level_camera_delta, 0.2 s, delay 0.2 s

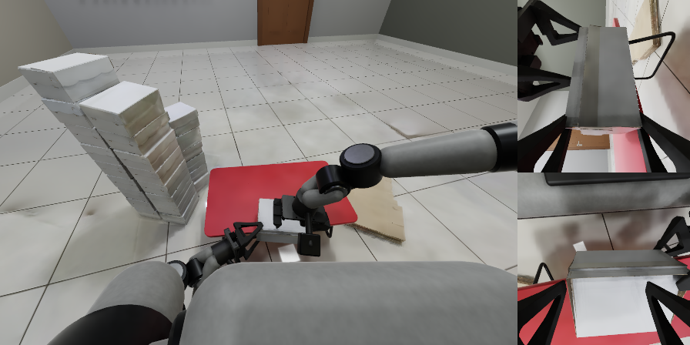R 97 453 243, -12 99 1, -99 -12 5, 88. L 1 496 247, 85 4 53, -3 100 -1, 68. Base. Camera 534, 0 71 70, 100 0 0

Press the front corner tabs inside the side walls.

R500502501500500500502 L500500500500500500496 B500500500
